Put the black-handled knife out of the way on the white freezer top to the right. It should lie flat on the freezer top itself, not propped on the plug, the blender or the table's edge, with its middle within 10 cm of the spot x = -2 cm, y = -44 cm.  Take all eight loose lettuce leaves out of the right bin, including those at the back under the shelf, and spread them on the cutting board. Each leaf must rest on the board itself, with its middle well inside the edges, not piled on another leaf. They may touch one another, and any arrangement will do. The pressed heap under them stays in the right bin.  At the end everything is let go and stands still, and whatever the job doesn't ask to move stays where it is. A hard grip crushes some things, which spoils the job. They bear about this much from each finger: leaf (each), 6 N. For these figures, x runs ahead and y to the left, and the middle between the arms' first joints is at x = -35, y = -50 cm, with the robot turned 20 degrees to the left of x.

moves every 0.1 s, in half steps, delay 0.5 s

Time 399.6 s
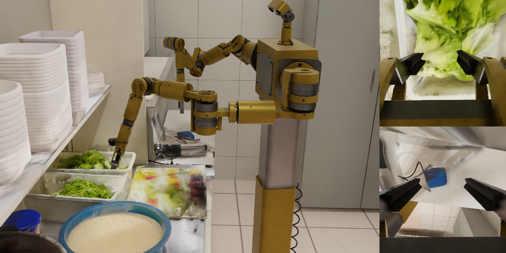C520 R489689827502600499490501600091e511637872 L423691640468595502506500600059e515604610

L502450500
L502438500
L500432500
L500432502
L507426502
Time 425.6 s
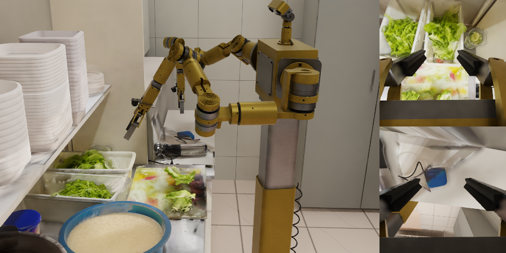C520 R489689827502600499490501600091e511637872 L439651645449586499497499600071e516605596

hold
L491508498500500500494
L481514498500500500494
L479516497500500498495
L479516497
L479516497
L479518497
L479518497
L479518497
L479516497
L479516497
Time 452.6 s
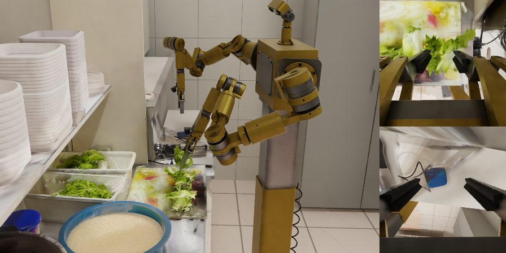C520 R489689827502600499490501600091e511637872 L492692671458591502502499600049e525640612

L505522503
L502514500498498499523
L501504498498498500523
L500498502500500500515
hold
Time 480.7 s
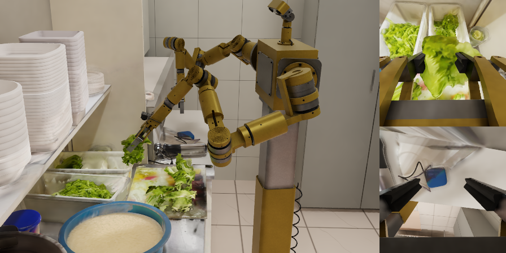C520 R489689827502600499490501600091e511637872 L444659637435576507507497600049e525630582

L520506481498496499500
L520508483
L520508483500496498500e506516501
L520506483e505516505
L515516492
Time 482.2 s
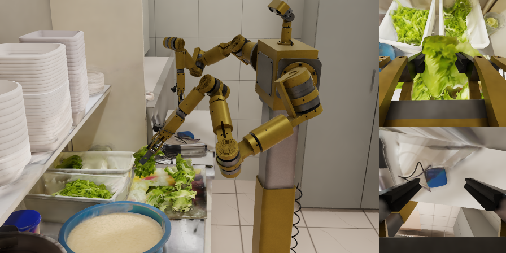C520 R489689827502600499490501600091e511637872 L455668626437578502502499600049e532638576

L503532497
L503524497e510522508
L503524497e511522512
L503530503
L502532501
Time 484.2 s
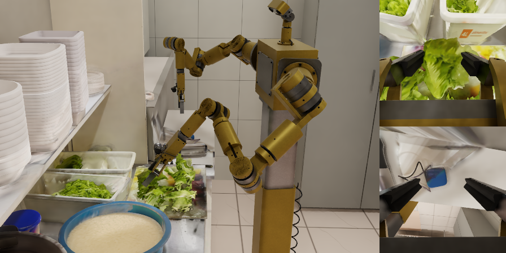C520 R489689827502600499490501600091e511637872 L457689625438578501502500600071e543653576

L458456556505518530500
L460460553505520528500
L461462551505520528500
L459460549505518530500e533530492
L462462553505518530500e534530496
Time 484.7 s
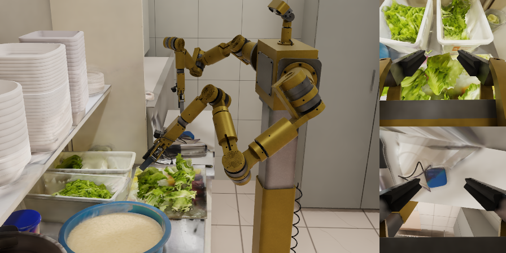C520 R489689827502600499490501600091e511637872 L453672629432573506507498600071e538650580

L462464555505518528500
L480484528501510514500
L499504502
hold
hold
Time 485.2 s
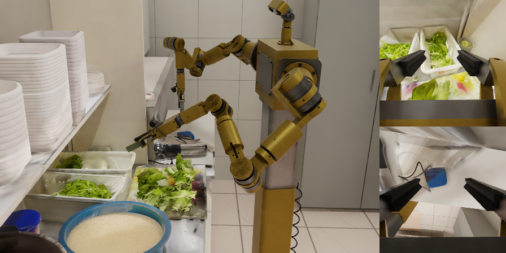C520 R489689827502600499490501600091e511637872 L440658646415547526528498596071e545655576

hold
Le507518521
Le515536544
L501502506e516542556
L501502504e518542564
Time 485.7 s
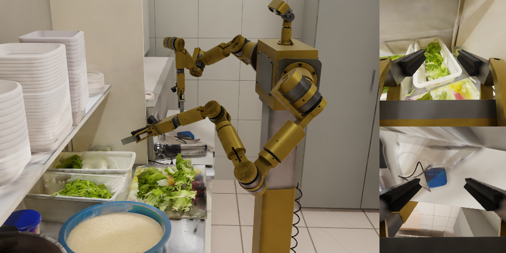C520 R489689827502600499490501600091e511637872 L437655650414541530532500595071e548658577

Le520542571
L502506500e522542579
L501506498e523540585
L502508500e522536591
L501512498e523532595
L504512499
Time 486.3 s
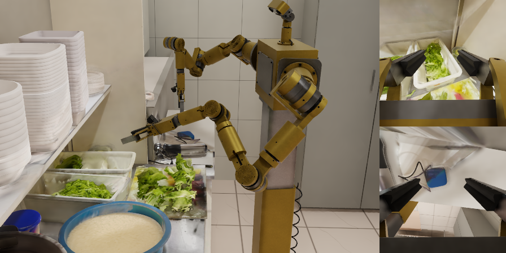C520 R489689827502600499490501600091e511637872 L437655650414541530533500595071e550664585

L504512499
L501510494
L501506496
L501504498
hold
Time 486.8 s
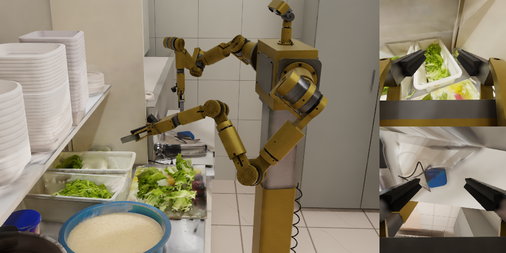C520 R489689827502600499490501600091e511637872 L437654650413540530532500595071e553670600

hold
hold
hold
hold
hold
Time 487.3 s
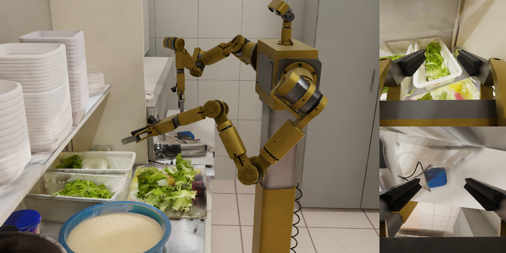C520 R489689827502600499490501600091e511637872 L437655650414541529532500595071e554672604

L488502501500500500492
L478506501500500500492
L473508500500500500494
L471508501
L478506501
L480504501
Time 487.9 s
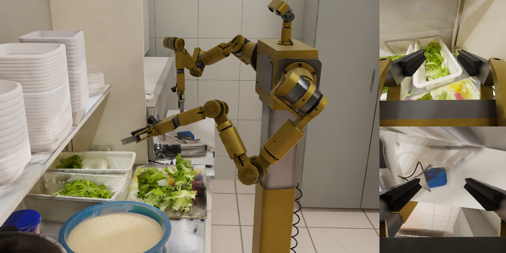C520 R489689827502600499490501600091e511637872 L437657650414542529532500595070e554672604

L476506502
L473506500
L473506500
L471506501
L473508500
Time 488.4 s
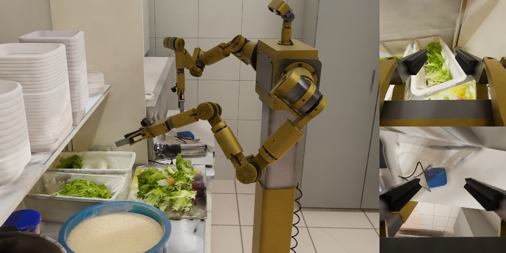C520 R489689827502600499490501600091e511637872 L430658650414542529532500595063e552670605

L473506500
L478504501
L478504501
L474506502
L474506502
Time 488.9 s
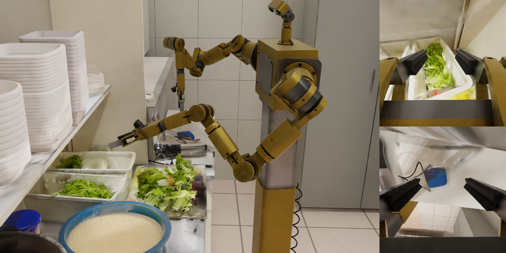C520 R489689827502600499490501600091e511637872 L424660651414542529532500595063e550669605

L473508500
L471506501
L474506502
L474506502
L478506501
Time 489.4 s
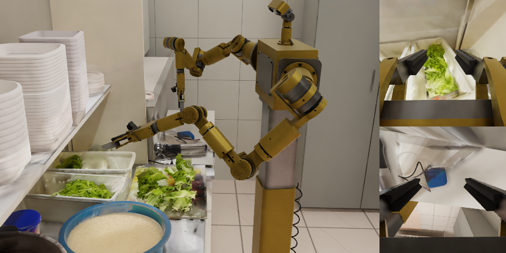C520 R489689827502600499490501600091e511637872 L417662651414542529532500595063e547667605

L477506499
L474504502
L474506502
L474506502
L473506500
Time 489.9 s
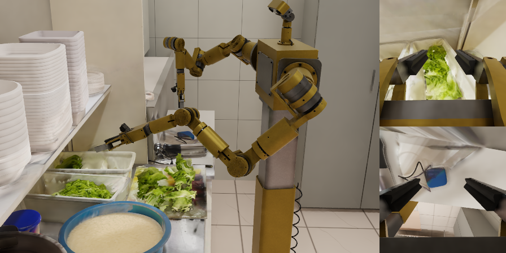C520 R489689827502600499490501600091e511637872 L410665652414542529532500595063e544664606

L471506501
L472506503
L478504503
L478504501
L476506502
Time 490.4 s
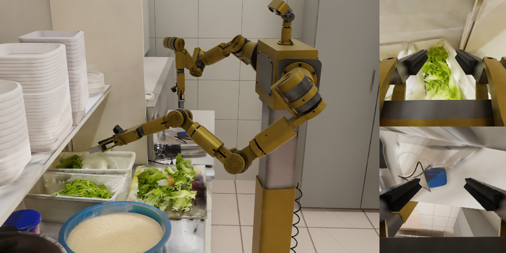C520 R489689827502600499490501600091e511637872 L403667652414542529532500595063e541662607

L474504502
L474506502
L471506501
L471506501
L474504502
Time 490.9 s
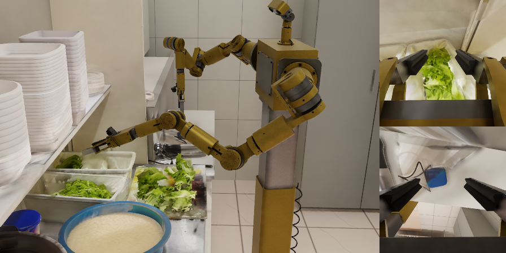C520 R489689827502600499490501600091e511637872 L396669652414542529532500595063e537658609

L478502503
L478506503
L476510504
L476512504
L476514502
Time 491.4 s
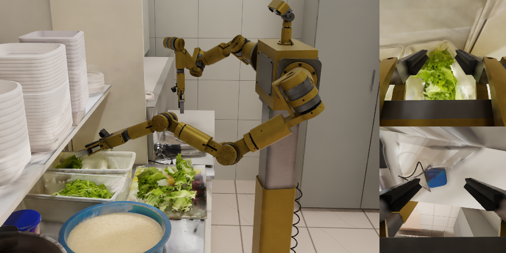C520 R489689827502600499490501600091e511637872 L389671653414542529532500595063e533654610

L476512504
L476512504
L482510502
L484514502
L483518506
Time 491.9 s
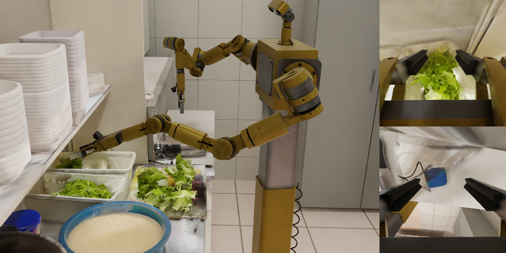C520 R489689827502600499490501600091e511637872 L383674654414542529532500595063e530650613

L483520506
L483518506
L485518506
L489512505
L496514507
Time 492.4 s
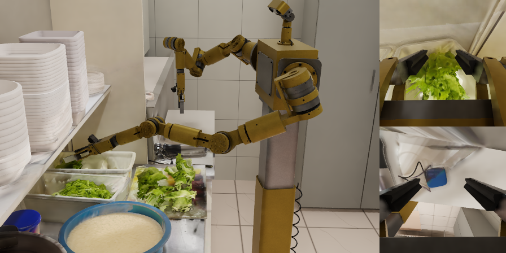C520 R489689827502600499490501600091e511637872 L378677654414542529532500595063e527645615

L498520509
L500522508
L501522506
L500526502
L500516502500502500491
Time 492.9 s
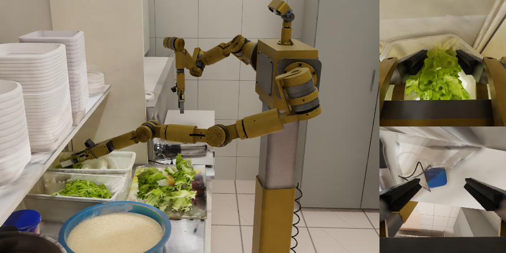C520 R489689827502600499490501600091e511637872 L375682656414542529532500595063e525641619

L500502502500502500491
L498498499500500500494
hold
L512498499
L524498498
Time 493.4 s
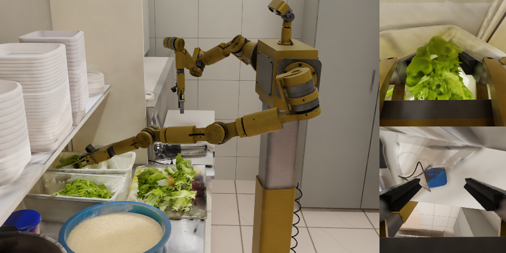C520 R489689827502600499490501600091e511637872 L375689657414542529533500595062e524639621

L529508493
L529510493
L530506495
L530506495
L529506493
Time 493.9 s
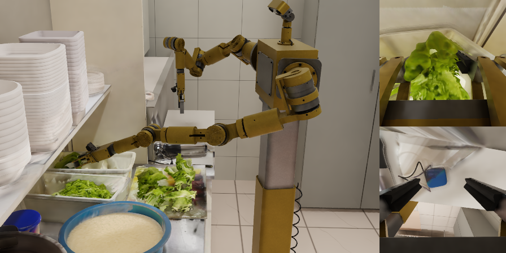C520 R489689827502600499490501600091e511637872 L377687658414541530533500594055e526643619

L517504496
L517504496
L524502496
L528504495
L528504495
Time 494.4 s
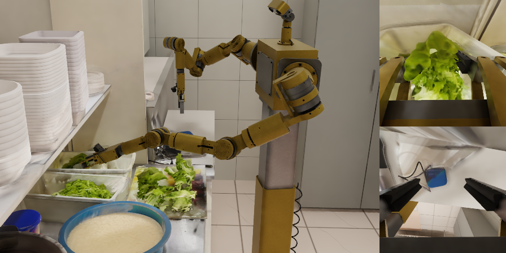C520 R489689827502600499490501600091e511637872 L384687657414541530533500594055e533653615

L530504495
L528504495
L528506495
L518504498
L506504499500500500512
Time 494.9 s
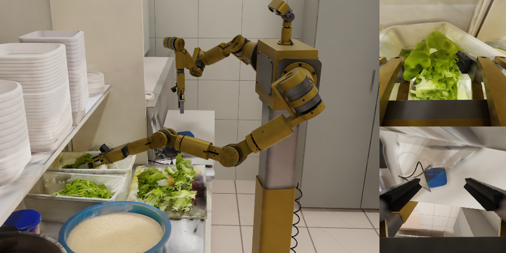C520 R489689827502600499490501600091e511637872 L390687656414541530533500594055e538659612

L500500500500500500512
L488504503500500500508
L477506508
L483502504
L485500506
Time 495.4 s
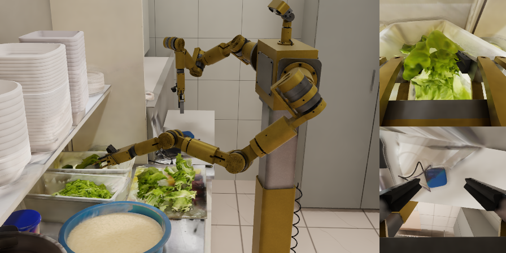C520 R489689827502600499490501600091e511637872 L396688655414541530533500594056e542663610

L483504506
L489502505500500500484
L496500501500500500484
L500500500500500500490
hold
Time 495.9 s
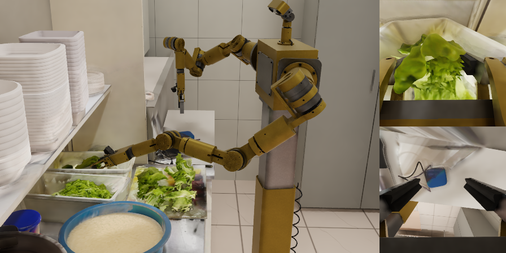C520 R489689827502600499490501600091e511637872 L392690655414541530533500594065e540661611

L502488500
L506474501
L529458499
L549446498
L571442497
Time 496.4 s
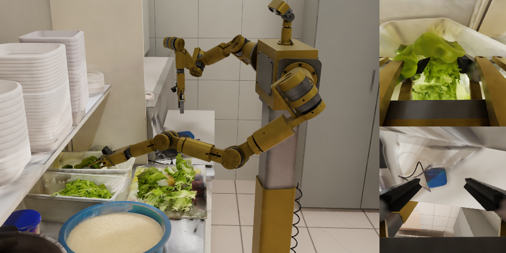C520 R489689827502600499490501600091e511637872 L391690656414541530533500594051e539660612

L585440495
L590442496
L590440496
L590438498
L590438496
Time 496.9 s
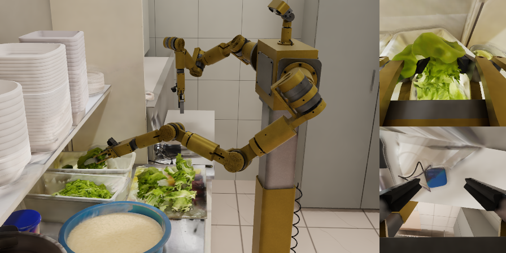C520 R489689827502600499490501600091e511637872 L401677656414541530533500594051e543664610

L551464500e508504490
L511490503
hold
hold
hold
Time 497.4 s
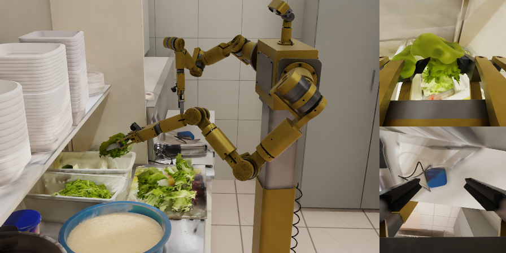C520 R489689827502600499490501600091e511637872 L425661655414542530533500594051e550669607

L512500497500494500500
L523500494500490500500
L529502499502492500500
L527502500501492498500
L526502498500490498500
L527500500500490500500
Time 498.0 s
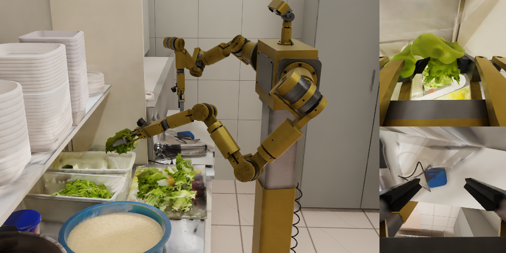C520 R489689827502600499490501600091e511637872 L428660654413541528531501595051e552670607

L529502501500490500500
L529502499500490500500
L529502499500492500500
L529502499501490498500
L523504501501492498500
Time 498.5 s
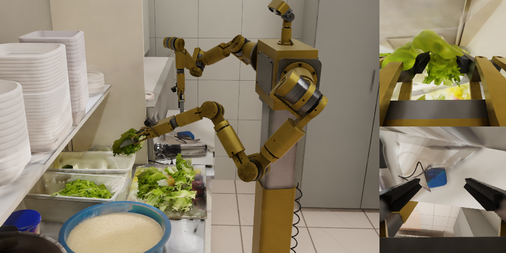C520 R489689827502600499490501600091e511637872 L435660652411541519521500598051e556673612

L523500503500494500500e506502499
L526502498500490500500e505502497
L525500494498490500500
L528500497500490500500
L529502499500490500500
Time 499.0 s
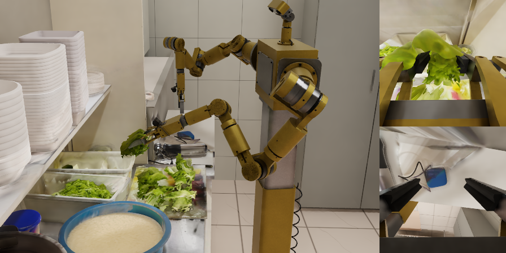C520 R489689827502600499490501600091e511637872 L441660651410542512513500599051e560674618

L529504501500492498500e503500505
L500500500500500500500
L500500500500500500500
L509502494
L505502503
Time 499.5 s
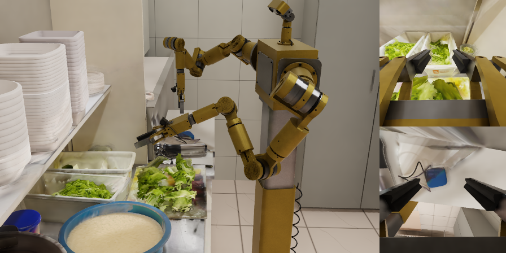C520 R489689827502600499490501600091e511637872 L449660649409542502502500600051e562675620

hold
hold
hold
hold
L508508500501500494522
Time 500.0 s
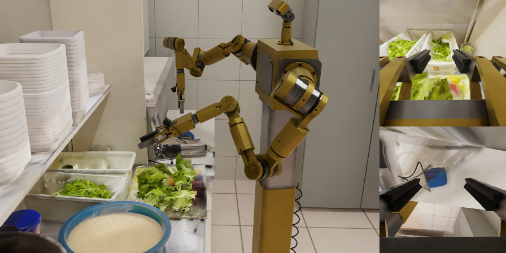C520 R489689827502600499490501600091e511637872 L451661649410543500500500600051e563675621

L518516500499500488522
L518510500499502488515
L518512500501502487505e473486500
L518512500501500487500e470484497
L519510495499500488500
L520510499499500488500
L516510500499500488500
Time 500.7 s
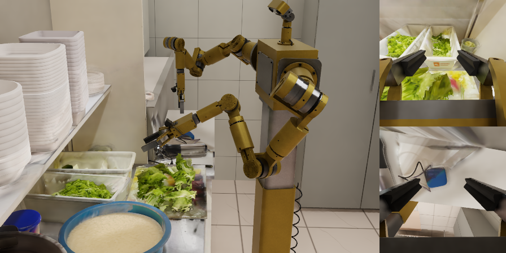C520 R489689827502600499490501600091e511637872 L454664649413548500500500600071e561674622

L515510501501502489500e475486498
L516510500501500489500e476486494
L513508495498500490500
L513508501500502490500
L512508499500500492500
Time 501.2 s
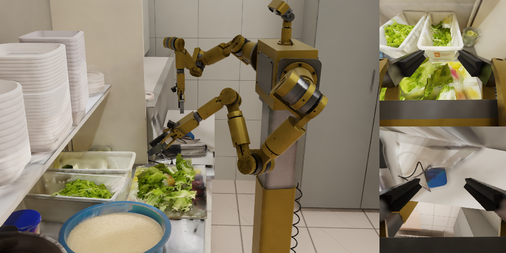C520 R489689827502600499490501600091e511637872 L460668649420560500501500600074e555671624

L510506500500500492500
L508506500501500494500e484490492
L508504500501500496506e485492487
L507504496499500494506
L506504499
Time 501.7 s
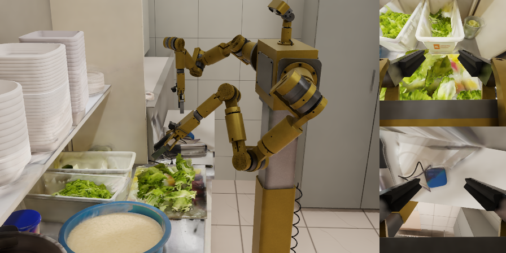C520 R489689827502600499490501600091e511637872 L464671648427568501501500600074e551668625

L506504499499500496500
L508506500499502494500
L506504501501502496500
L504504499e489494490
L504502499499500496500e489494490
